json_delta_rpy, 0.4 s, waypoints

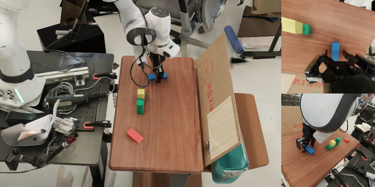R 538 166 15, -1 0 -100, -25 97 0, 66. Camera 546 -842 1080, -5 64 -76, 100 8 0

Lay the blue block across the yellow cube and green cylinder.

{"arm": {"position": {"x": 2.0, "y": 2.0, "z": -0.2}, "rotation": {"roll": 0.1, "pitch": -0.1, "yaw": 0.0}, "grip": 0.30}}
